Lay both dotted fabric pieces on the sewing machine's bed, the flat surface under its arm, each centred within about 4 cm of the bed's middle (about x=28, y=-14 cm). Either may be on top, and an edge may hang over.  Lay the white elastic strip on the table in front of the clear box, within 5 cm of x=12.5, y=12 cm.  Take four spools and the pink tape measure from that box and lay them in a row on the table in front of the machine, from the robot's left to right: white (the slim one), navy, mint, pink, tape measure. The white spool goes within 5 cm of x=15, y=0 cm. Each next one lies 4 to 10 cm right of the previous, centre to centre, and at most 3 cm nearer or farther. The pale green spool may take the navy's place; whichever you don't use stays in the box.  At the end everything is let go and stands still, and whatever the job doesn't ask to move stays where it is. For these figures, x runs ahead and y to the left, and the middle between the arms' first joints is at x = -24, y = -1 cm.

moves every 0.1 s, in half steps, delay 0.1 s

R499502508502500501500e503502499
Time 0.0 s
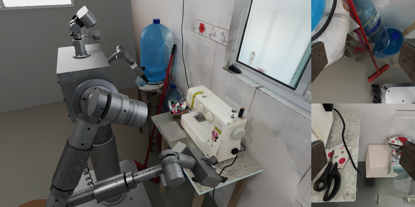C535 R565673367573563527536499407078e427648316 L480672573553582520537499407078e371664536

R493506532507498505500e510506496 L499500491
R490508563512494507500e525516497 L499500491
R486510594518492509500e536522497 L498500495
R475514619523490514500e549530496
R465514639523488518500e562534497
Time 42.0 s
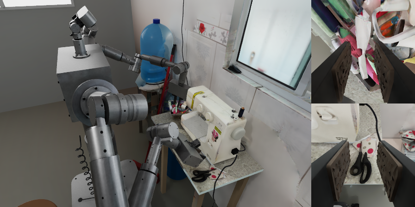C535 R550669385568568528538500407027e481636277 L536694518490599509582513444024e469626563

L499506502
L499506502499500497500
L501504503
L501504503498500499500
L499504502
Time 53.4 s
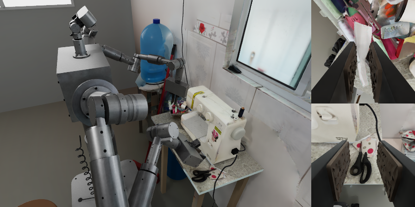C535 R550669385568568528538500407027e481636277 L531688515492600505582509444012e467627566

hold
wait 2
L493496497498498499500e499498508
L474488489492498499500e489494528
L470488490492500499500e485494533
L484496498e491498518
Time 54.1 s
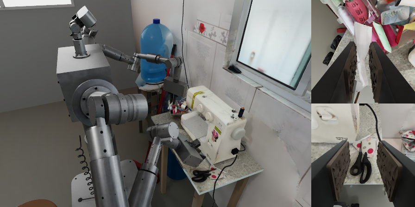C535 R550669385568568528538500407027e481636277 L527685511494600502582506443012e466627568

hold
hold
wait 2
L486522497494500498500e481514514
L453566483483500495500e441540539
L421592472474498494500e409556554
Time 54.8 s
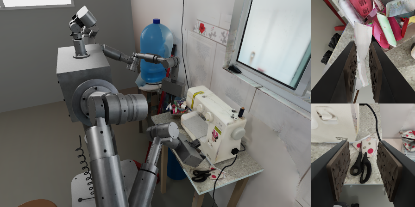C535 R550669385568568528538500407027e481636277 L525686510495600499582504443012e464627571

L424574475479498498500e418546542
L461534490491498501500e460520518
L490510498
hold
hold
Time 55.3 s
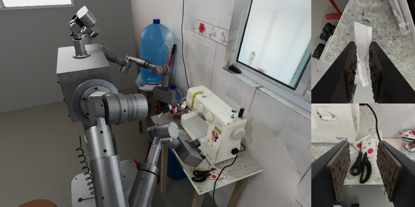C535 R550669385568568528538500407027e481636277 L512701506497599486583495444012e450636579

hold
L498512499
L499524497
L499518497
L498518499
L500522500
L498526499
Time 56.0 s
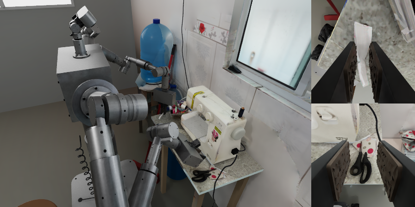C535 R550669385568568528538500407027e481636277 L513704506498599486583494445012e449637579

L498524499
L500516500
L500510500
L500508500
L500504500500502500514
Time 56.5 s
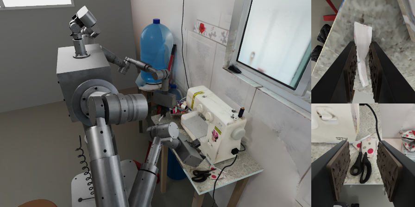C535 R550669385568568528538500407027e481636277 L513709506498599486583494445012e448638578

L500500500500502500506
hold
hold
hold
hold
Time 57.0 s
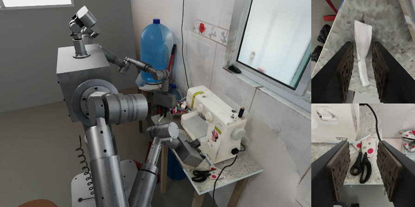C535 R550669385568568528538500407027e481636277 L513709506498599486583494444019e448638578

hold
L502490505
L503478508
L502482505
L503480503
L501476503
L503484503
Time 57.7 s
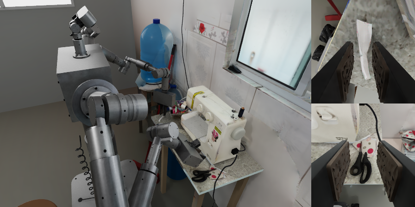C535 R550669385568568528538500407027e481636277 L512706507497599486582495443019e449637579

L503484503
L500476504
L501480503
L502492501
L500498500
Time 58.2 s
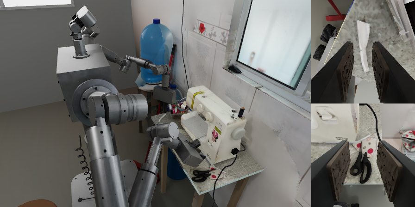C535 R550669385568568528538500407027e481636277 L513701508497599486582495443019e450635579

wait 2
L503498503500494500500e500500500
L511490505503484499500e504496500
L520480508505470498500e512492498
L530470512507460499500e517488496
L535464514508454497500e519488495
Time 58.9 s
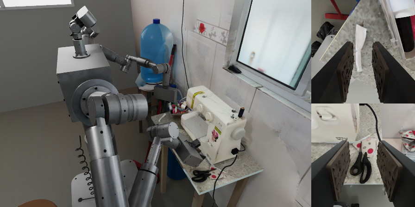C535 R550669385568568528538500407027e481636277 L515699508499599487589495454019e450635579

L538462513507450494500e519486497
L536462512504452495500e517486496
L530464510504458495500e517488496
L523472507504466495500e512490496
L515484506502480496500e507494499
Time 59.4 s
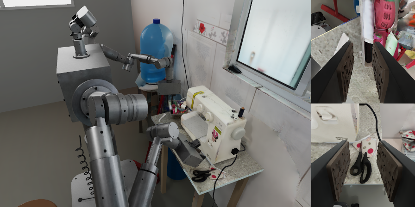C535 R550669385568568528538500407027e481636277 L524689513507600494600493498019e455631579

L506492502501494498500e502498501
hold
hold
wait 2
L501514498e496506498
L502540494e491514494
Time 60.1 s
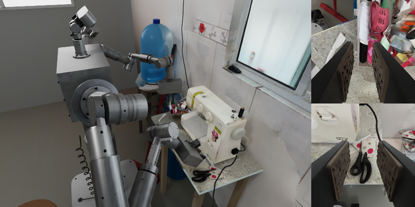C535 R550669385568568528538500407027e481636277 L526687513509600496599492506019e456630578

L502546494e490516494
L498526499e494508498
L498506499
hold
hold
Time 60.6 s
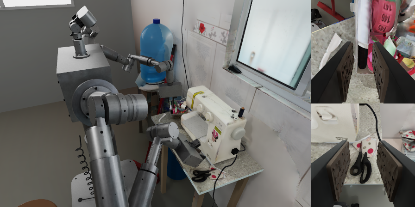C535 R550669385568568528538500407027e481636277 L526693512509599496599491506019e455632577

hold
L501504503
L502508505
L502510505
L503508503
L501506503
L501506503
L502506501
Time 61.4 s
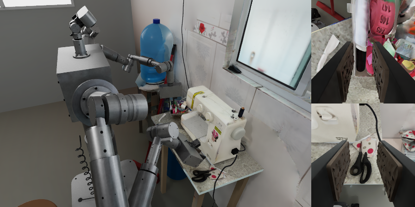C535 R550669385568568528538500407027e481636277 L527695513509599496599491506019e455633577

L500506500
L500506500
L501506498
L501504498
L501504498
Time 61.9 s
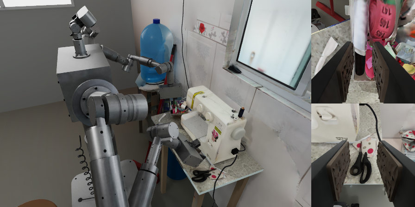C535 R550669385568568528538500407027e481636277 L528696513510599496599491506019e454633577

L501504498
L500504500
L500504500
L501504498
L501506498
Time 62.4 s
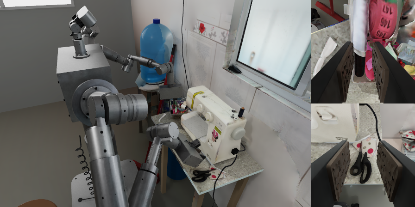C535 R550669385568568528538500407027e481636277 L528697513510599496599491506019e454633577

L500506500
L500504500
hold
L500502500500500500495
L500502500500500500495
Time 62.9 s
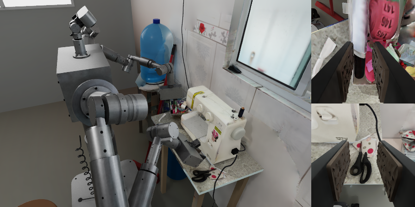C535 R550669385568568528538500407027e481636277 L528698513510599496599491506018e454633577

L498500499500500500493
L500500500500500500493
L500500500500500500495
L500500500500500500495
L500500500500500500495
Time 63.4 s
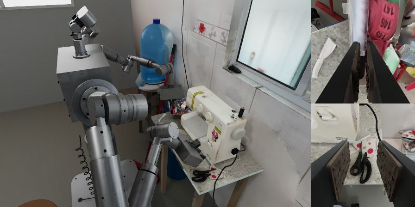C535 R550669385568568528538500407027e481636277 L528698513509599496599491506003e454633577

hold
hold
hold
L500500500500500500506
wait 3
L501488503500500500490
L504478506
L503484503
L503482499498500499522
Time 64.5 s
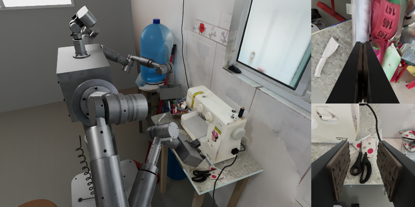C535 R550669385568568528538500407027e481636277 L527697513509600496599492506000e455633577

L503476499500500500522
L504474495500500500510
L505474489
L504484491
L502494496
